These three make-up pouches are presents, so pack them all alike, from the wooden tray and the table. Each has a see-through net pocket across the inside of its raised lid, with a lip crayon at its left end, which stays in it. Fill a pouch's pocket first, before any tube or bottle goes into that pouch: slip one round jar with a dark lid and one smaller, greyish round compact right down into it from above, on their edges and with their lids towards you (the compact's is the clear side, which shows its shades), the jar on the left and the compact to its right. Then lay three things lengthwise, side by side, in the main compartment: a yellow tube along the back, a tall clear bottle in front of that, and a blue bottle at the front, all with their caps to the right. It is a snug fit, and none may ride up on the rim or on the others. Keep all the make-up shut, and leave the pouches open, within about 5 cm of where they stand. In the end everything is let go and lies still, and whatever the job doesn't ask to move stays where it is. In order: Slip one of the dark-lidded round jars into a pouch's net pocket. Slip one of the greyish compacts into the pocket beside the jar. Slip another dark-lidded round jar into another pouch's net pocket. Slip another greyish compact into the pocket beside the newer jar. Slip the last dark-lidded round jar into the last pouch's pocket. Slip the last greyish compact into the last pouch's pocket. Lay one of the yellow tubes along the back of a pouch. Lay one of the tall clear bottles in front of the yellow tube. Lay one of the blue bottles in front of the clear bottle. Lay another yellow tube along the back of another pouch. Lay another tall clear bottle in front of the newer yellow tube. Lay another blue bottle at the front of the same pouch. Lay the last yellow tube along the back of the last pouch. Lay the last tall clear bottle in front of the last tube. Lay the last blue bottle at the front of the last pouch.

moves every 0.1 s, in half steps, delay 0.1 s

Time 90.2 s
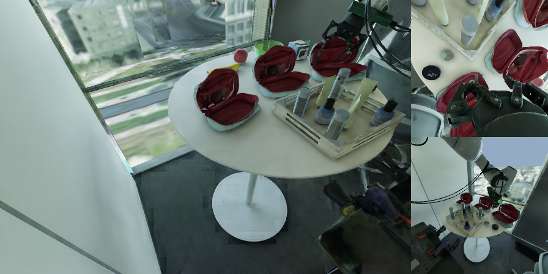C545 R625598455462592499419467548078e646491343

R577526458469548518500
R577526458469546518500
R575528461469546518500
R575532466469548518500
R575536466469548518500
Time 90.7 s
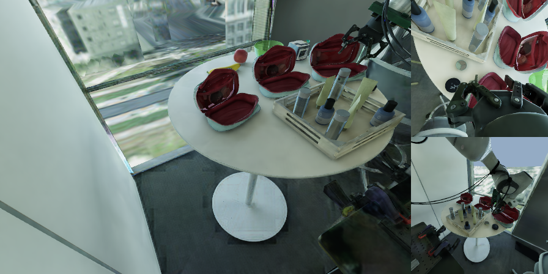C545 R640602447450586495439469573078e655492343

R576538468470548520500
R576538468470548520500
R577536469470546520500
R578536471467546519500
R576536472467546519500
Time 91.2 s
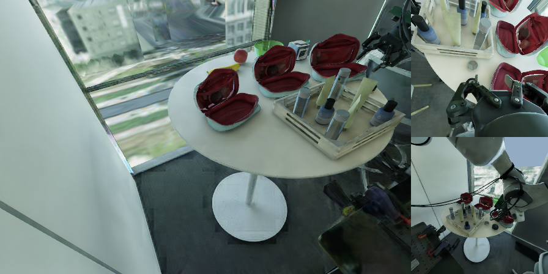C545 R655607441438579497466477591078e663495343

R572534477469546518500
R551528489476534514500
R545526490478532513500
R538524494478530513500
R538524494478530513500
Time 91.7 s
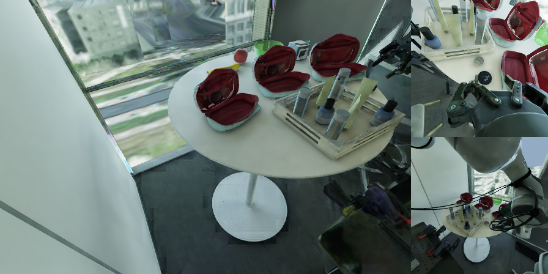C545 R666611436431572501488487599078e670498342

R529520497483522510500
R525524499484520509500
R521524500483520507500
R519524501482520508500
R514522501485516506500
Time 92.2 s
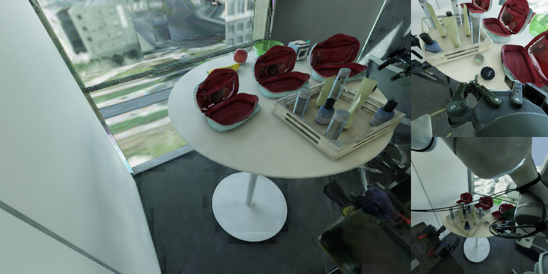C545 R670613435428569504501494600078e673500342

R512522500488512507500
R507524500491510505500
R505526497490508503500
R504528495490508503500
R505524497492508502500
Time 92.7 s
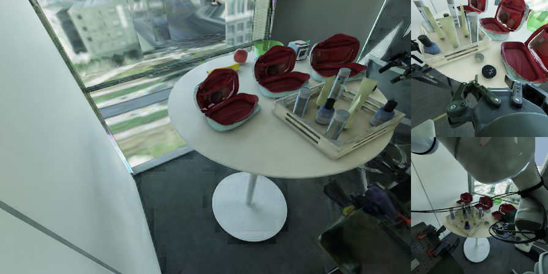C545 R671615434426567505504497600078e674501343

R504520500492506502500
R505516501494506501500
R505512501494506501500
R505512501494506501500
R505512501494506501500
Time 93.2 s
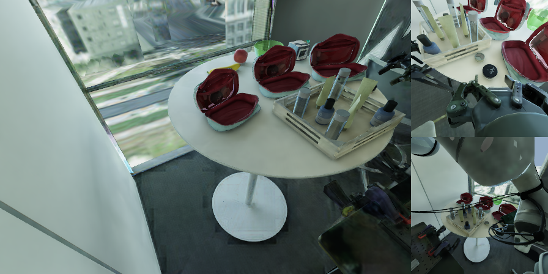C545 R671616433426567505506499600078e674502343

R504510502496504500500
R502508503
R501504506
R501502506
R500500504
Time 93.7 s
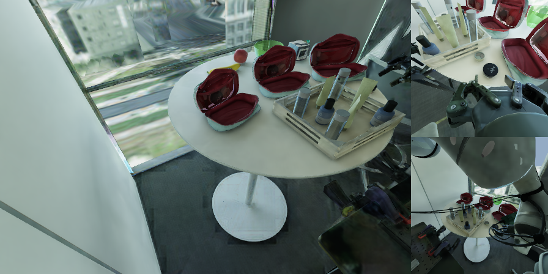C545 R671618433425566505508501600078e675503343

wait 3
R502502496
R502502496
R502502496
R501502497
hold
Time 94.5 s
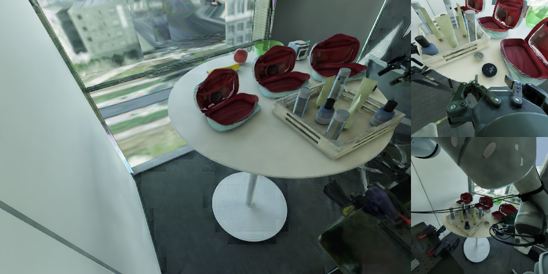C545 R671617434426567505508500600078e675503343

hold
hold
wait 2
R497506502
R492514507
R479524508
